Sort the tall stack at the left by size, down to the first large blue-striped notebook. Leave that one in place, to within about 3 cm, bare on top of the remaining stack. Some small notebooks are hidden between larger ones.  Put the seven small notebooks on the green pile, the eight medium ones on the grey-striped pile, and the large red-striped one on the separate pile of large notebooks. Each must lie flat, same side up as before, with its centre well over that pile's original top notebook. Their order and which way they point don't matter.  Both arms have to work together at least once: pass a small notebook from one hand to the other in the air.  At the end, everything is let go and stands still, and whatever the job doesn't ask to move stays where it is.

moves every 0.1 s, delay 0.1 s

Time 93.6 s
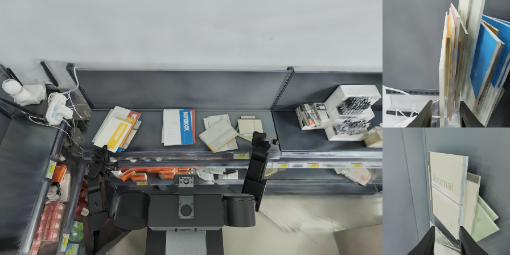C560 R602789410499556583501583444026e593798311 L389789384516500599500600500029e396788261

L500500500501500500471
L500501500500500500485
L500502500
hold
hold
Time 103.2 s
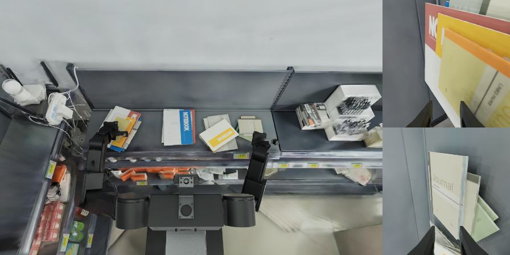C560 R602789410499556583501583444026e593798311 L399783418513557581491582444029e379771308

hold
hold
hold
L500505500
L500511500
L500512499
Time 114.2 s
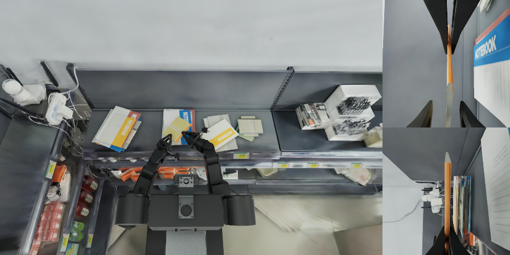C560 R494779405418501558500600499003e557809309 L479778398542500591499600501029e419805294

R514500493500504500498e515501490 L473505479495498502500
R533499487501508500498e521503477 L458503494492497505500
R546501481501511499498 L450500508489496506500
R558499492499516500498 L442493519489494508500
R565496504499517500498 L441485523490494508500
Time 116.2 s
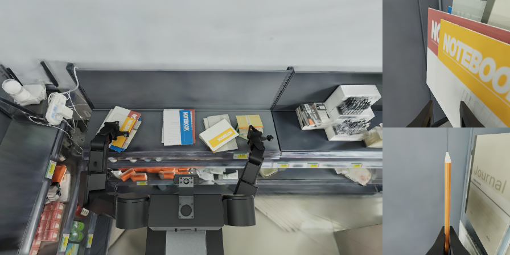C560 R598787421495521598501598479003e581805306 L401783418514555582492584446029e382775309

R512520502495503501498 L493507497
R506510501e494502502 L494506497
R503505500 L494506497
L495504498
R498501502 L496503498
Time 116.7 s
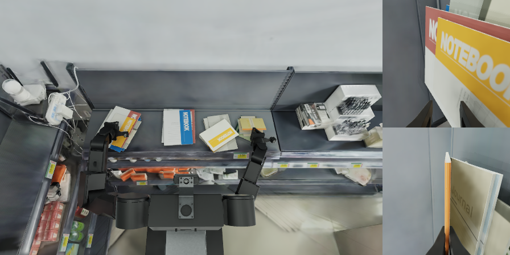C560 R603793421498527596502596473003e583804307 L400783418514556582492583445029e381774308

R498501502 L498502499
R498501502 L499502499
R499501501 L499502499
L499502499
hold
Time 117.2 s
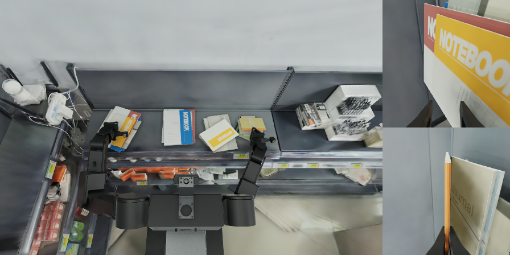C560 R603793422498526596500596474003e582804307 L399784418513556582491583444029e381774308

hold
hold
hold
hold
hold
R500500500500500500524 L500506500
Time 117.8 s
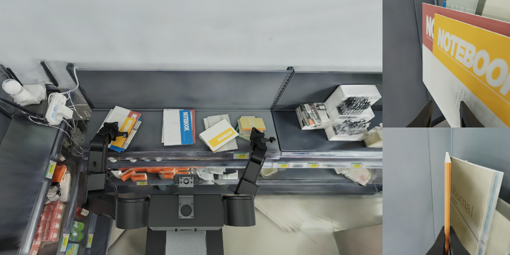C560 R603793422498526596500596474003e581804307 L399784417513557581491582444029e381774308

R500500500500500500524 L500511500
R500500500500500500518 L501511499
L502505499
L500503494
L498503488
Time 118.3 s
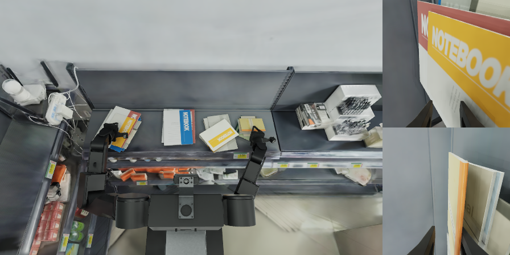C560 R603793422498526596500596474026e581804308 L398786417513556582491583445029e381774306

L495503477
L492503470
L494503474
L496503481
L501502490
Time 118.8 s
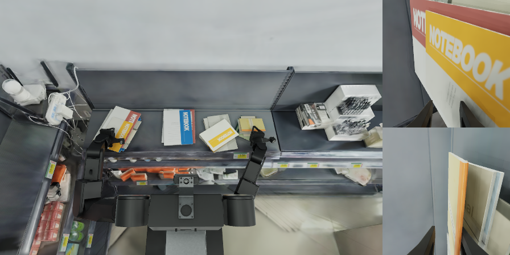C560 R603793422498526596500596474026e581804307 L395786408512556582491583445029e379774298

L502502494
L503498497
L503494497
R499499501496500500500 L502487494501500499500
R500497501493500500500 L502480492503501499500
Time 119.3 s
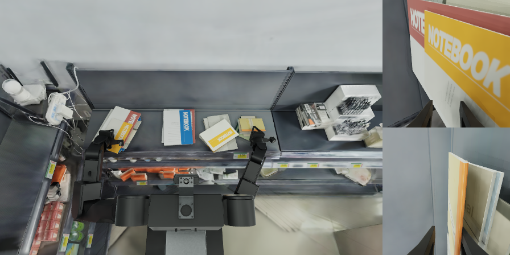C560 R603794422499528596499596472026e582804308 L394786406512558581491582443029e378774294

R499486502488499498500 L499483478509501499500
R500480502483498497500 L494487465513500498500
R502478495487498496500 L493498453514500497500e505504432
R503483487491498495500 L493495455518501497500e513505430
R501488477494498496500 L494498457519501496500
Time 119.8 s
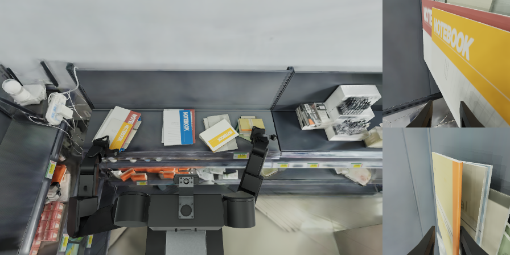C560 R603793420497552585497585448026e589799316 L390782392514541590492591459029e380775275

R502489471497499496500 L492501463522499494500
R503489474499500496500 L493505469520498493500
R503490481500499497500 L489510474516497494500
R504490490 L489523484511497496500
R506494493 L491535491507496496500
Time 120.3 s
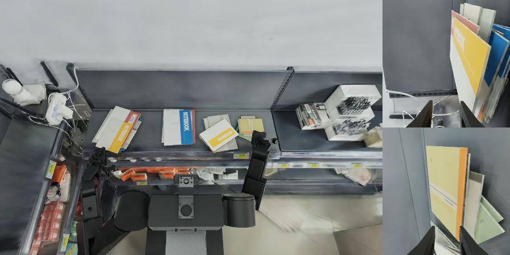C560 R602789411497556583499583444026e594798312 L389782377519506598496600494029e394783254

R504498495 L496531501504497495500
R504499496 L502522510502498496500
R504498496 L506502520503499498500
R503498497 L508493524503499498500
R501499498e498501501 L508492522e497506519
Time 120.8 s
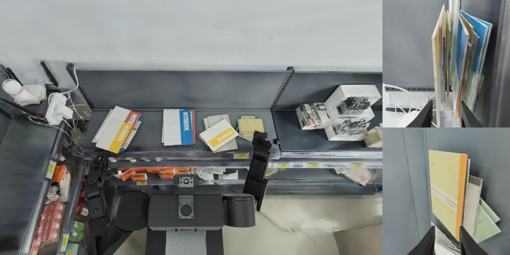C560 R603789410498556583500583444026e595797311 L388792378516502599498600498029e400789255

Re496502502 L507493519e497504517
L505494512
R496501501 L501491508
R496501501 L499492505
R497501501 L499492505
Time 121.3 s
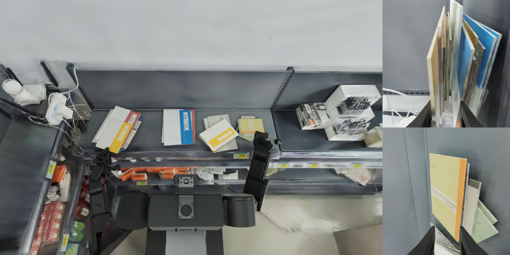C560 R604788409499556583501583444026e595797311 L390793382516502599499600498029e399790259

R498500501 L500492505
L499493504
L500496502
L500497501
L500498501
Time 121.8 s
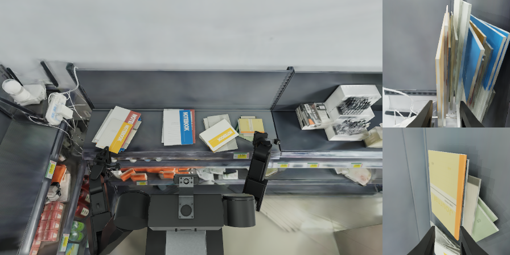C560 R603789409498556583501583444026e595797311 L390791384516500599499600500029e399790260

hold
hold
hold
hold
L500500500500500500471
L500500500500500500471
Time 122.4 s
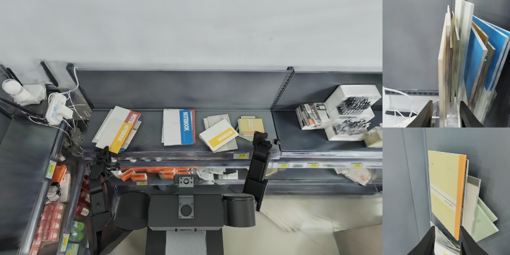C560 R603789409498556583501583444026e595798311 L390791384516500599500600500022e399790261

L500500500500500500485
hold
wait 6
L500493498501500500498
L500485496503500500498
L512479492503502499498
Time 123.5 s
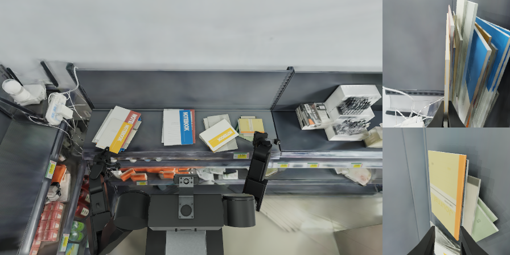C560 R603789409498556583501583444026e595798311 L390790384516500599500600500003e399790260

L523475486504502500498
L547477480503505501498
L562483477502506501498
L575487480501507500498
L581489485500509499498e512504490
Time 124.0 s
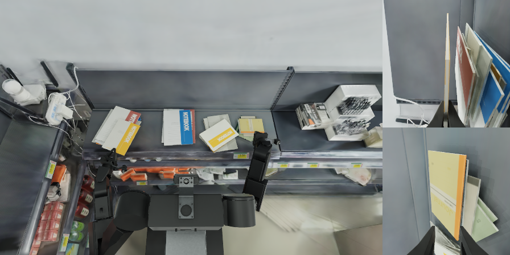C560 R603789409498556583501583444026e595798311 L406783378520500598499600501003e402790255

L582486494502510499498e507507505
L580487500502510500498
L579489507502510498498
L578482514504510497498
L577481516504510498498
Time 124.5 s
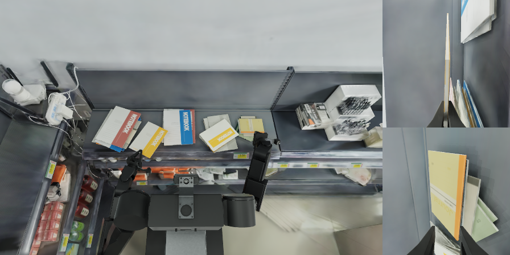C560 R603789409498556583501583444026e595798311 L442784379533505594498600496003e407795260

L577482514504510498498
L577483514504509497498e523519549
L576483513503509497498e526517551
L574488514502510499498
L573489515501509497498
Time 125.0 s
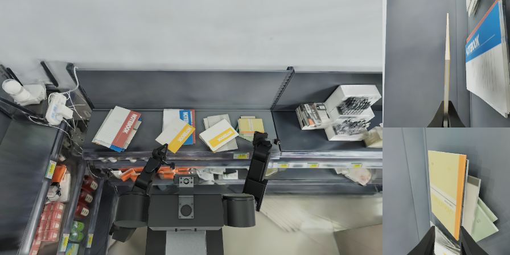C560 R603789409498556583501583444026e595798311 L477780386546504589497600498003e417804283

L571495515499509498498
L568496515499509500498
L565498514499509501498e532500546
L564498514498509500498e532497545
L563501513497509501498
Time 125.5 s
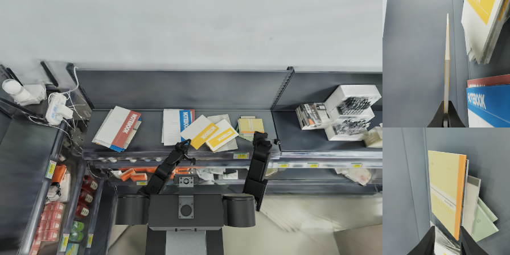C560 R603789409498556583501583444026e595798311 L509781394558508581494600494003e433808304

L563501513497509501498
L555505510497508502498
L545509510497506503498
L527513506498503502498e508493520
L515512503499502502498e499494514
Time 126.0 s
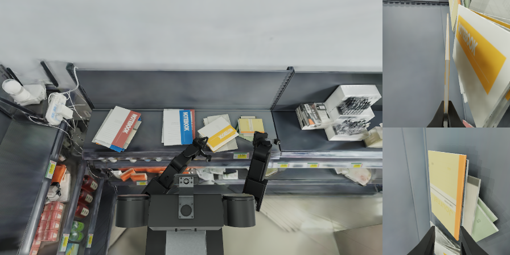C560 R603789409498556583501583444026e595798311 L533785399566516573490599488003e446805319

L506506500
L499501503
L500498502
L500497502
L500497502
L500497502
L500497502
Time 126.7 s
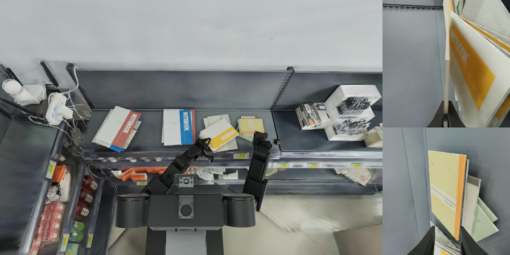C560 R603789409498556583501583444026e595798311 L535788399567518572488598487003e446804321

L501498501
hold
hold
hold
hold
L501498501497500503528
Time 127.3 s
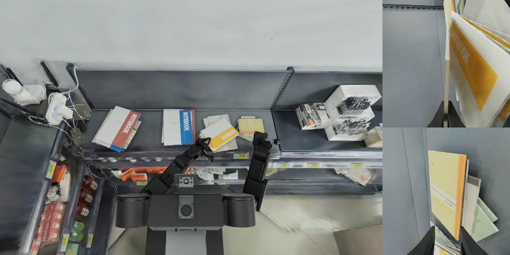C560 R603789409498556583501583444026e595798311 L535788400567517572488598488003e446804323

L501497501493500506528
L503488500489500509520
L506479498485500512500
L504476496487501509500e524483531
L500477493491501505500e516486522
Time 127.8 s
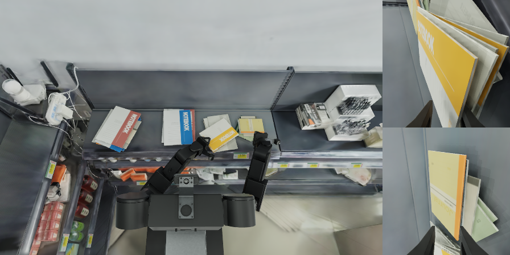C560 R603789409498556583501583444026e595798311 L534791399560548565466588466029e451800331

L486487490496498503500
L482490486498498498500
L473484489504495492500
L463486495508492489500
L446491500509489491500e453513472
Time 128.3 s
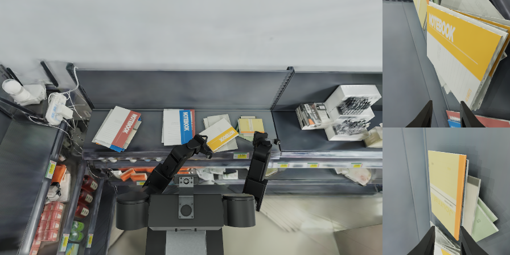C560 R603789409498556583501583444026e595798311 L527782397557548567468588465029e450799333

L439489504510488492500e450509473
L436490507507489494500
L435495507503490495500
L436498510501491497500
L431502512499491500500
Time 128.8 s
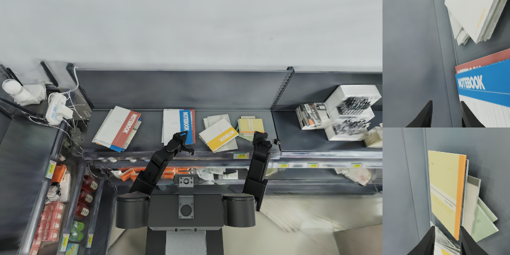C560 R603789409498556583501583444026e595798311 L497777402547532583483595473029e429801322

L433503513498492500500e455490484
L432503513499492500500e455488484
L429506515498491501500
L430508516497491500500
L433511515496492500500
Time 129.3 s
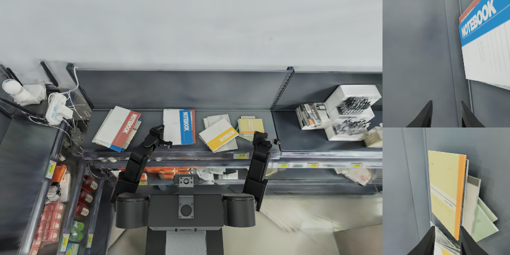C560 R603789409498556583501583444026e595798311 L465774410536530588487595473029e409795316

L430513515495491501500
L431513514494491501500
L434514513492492500500e469479490
L435513512490492501500e469476495
L433512513489492503500
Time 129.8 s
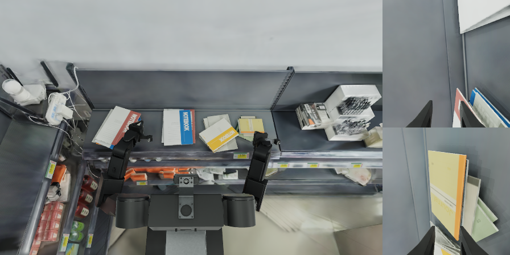C560 R603789409498556583501583444026e595798311 L434777417526538589489593464029e395787312

L438506515490493502500
L441509513488493502500
L448512510489493501500
L456512509491495500500
L474518505493498500500
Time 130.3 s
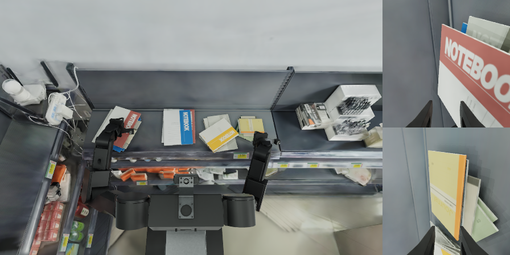C560 R603789409498556583501583444026e595798311 L406780423514553584490585448029e384775314

L484519503496498500500
L495514500
L499510498
L501508498
L501508498
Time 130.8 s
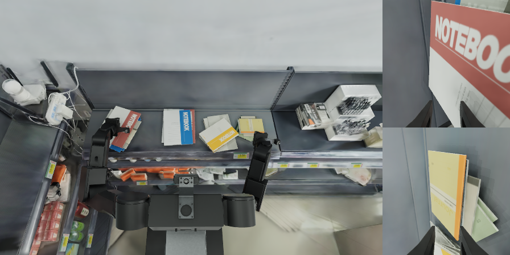C560 R603789409498556583501583444026e595798311 L400784424513556582491583445029e382772314

L501506498
L501504498
L501504499
L500504499
L500504498
L500503498
hold
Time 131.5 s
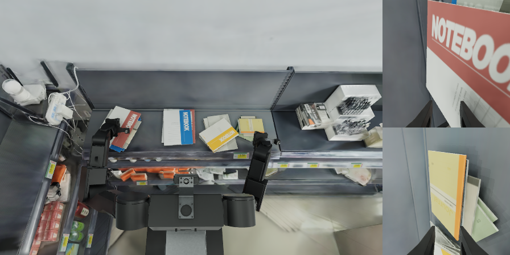C560 R603789409498556583501583444026e595798311 L400785424513557581491582444029e382772314

hold
hold
L500506500
L500513501
L500514499
L501509499
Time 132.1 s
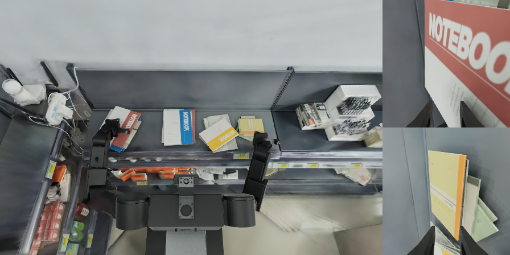C560 R603789409498556583501583444026e595798311 L399786424512556582491583445029e382773313

L500504492
L497504485
L493506473
L489505466
L488505469
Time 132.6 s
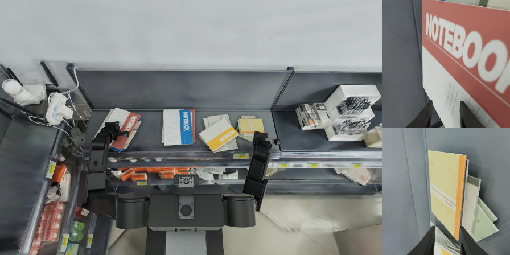C560 R603789409498556583501583444026e595798311 L399787418514555583491584446029e381774308

L491505476
L496505487
L499504493
L499500496
L499495496
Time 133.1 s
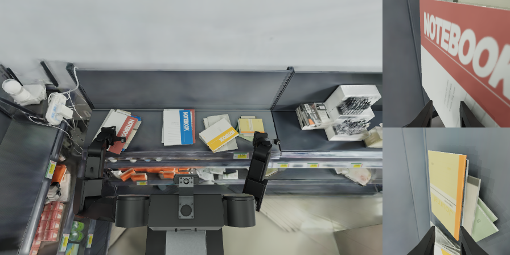C560 R603789409498556583501583444026e595798311 L396787412513555583491584446029e379773300

L498488493
L498480491501500500500
L492483478506500500500
L488487466511501499500
L484498452510500499500e494494434
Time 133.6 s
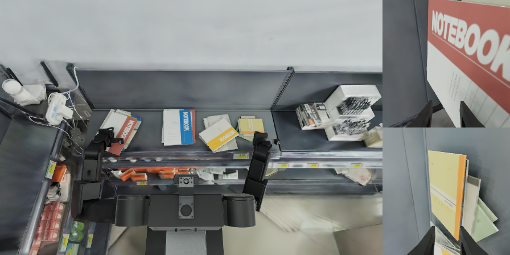C560 R603789409498556583501583444026e595798311 L394784406513552584492585448029e378773293

L485496451511500499500e499494432
L485494453515500500500
L485493459519500498500
L491501463520499494500
L489506466520498495500
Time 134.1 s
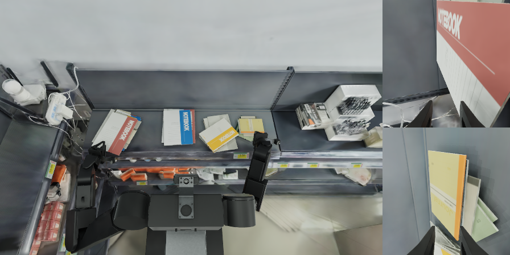C560 R603789409498556583501583444026e595798311 L387782384517526595493596474029e382774263

L490513476516498495500
L486525484510496496500
L490530492507497496500
L494534497504498496500
L500524509501498497500
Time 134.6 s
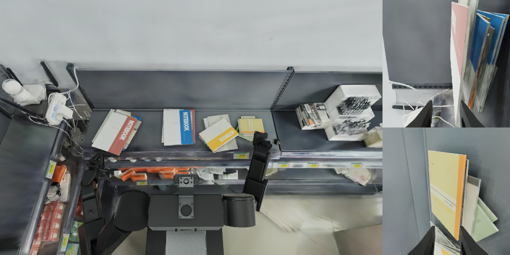C560 R603789409498556583501583444026e595798311 L385789374517501598497600499029e396784252

L504508520
L507493525503500500500e495506522
L508491525503501500500e494504522
L507495522
L503491521
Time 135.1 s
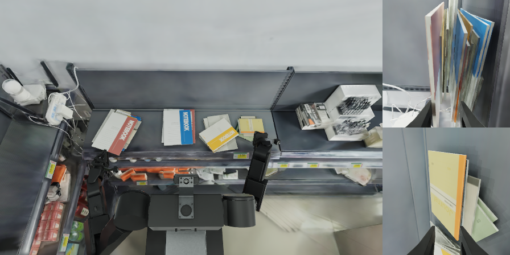C560 R603789409498556583501583444026e595798311 L388794381516501599501600499029e398788257

L501491514
L499493508
L498495505
L498495505
L498495505
L499495504
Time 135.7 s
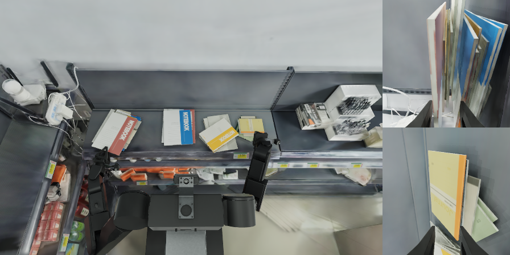C560 R603789409498556583501583444026e595798311 L388793384517500599500600500029e397789261

L499497502
hold
hold
L500499501500500500471
L500500501500500500471
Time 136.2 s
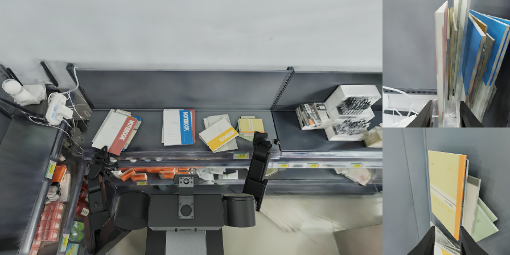C560 R603789409498556583501583444026e595798311 L388792385516500599500600500022e397789262

L500500500500500500485
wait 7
L500493498501500500498
L500484496503500500498
L512477491504499500498
L525474486504499500498
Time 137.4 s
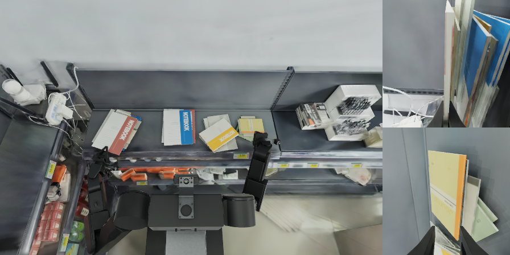C560 R603789409498556583501583444026e595798311 L388791385516500599500600500004e398789261

L549475479504500500498
L565480476503499499498
L577483479502500499498
L581483486502501499498e523510489
L577482497502501499498e520514505
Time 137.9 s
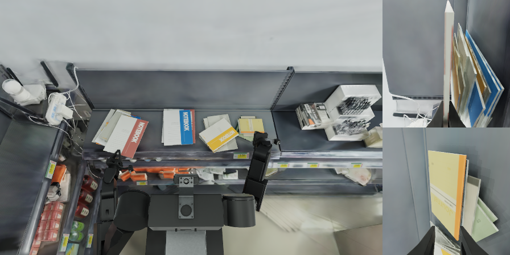C560 R603789409498556583501583444026e595798311 L411786378509502600499600498004e406792254

L574486504501501499498
L569486513502500497497
L567481520503500496498
L564483521503500497497
L563484521503499497497e534522544
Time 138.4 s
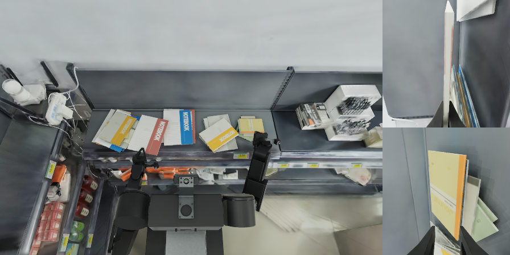C560 R603789409498556583501583444026e595798311 L442788383505509600497600492004e418802264

L563486521502499497497e536519545
L562489523501500498498
L560493523500499496498
L560496523499499496498
L546506517498499497498
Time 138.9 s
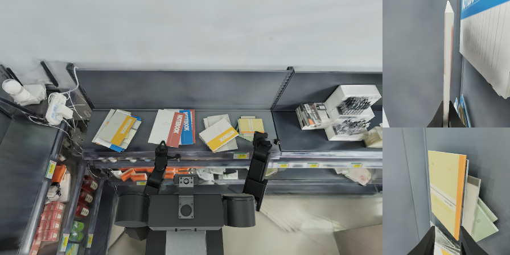C560 R603789409498556583501583444026e595798311 L470786394501510599497599490004e435810283

L532515513498500498498e515501517
L513520506e498500507
L506517504498501500498
L499507503
hold
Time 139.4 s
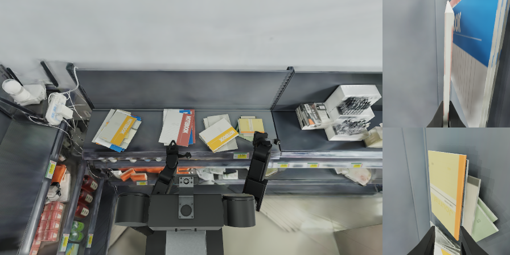C560 R603789409498556583501583444026e595798311 L482794398500515599498599485004e443811289

L500497501
L499497501
L500497501
L499497501
L499497501
L499497501
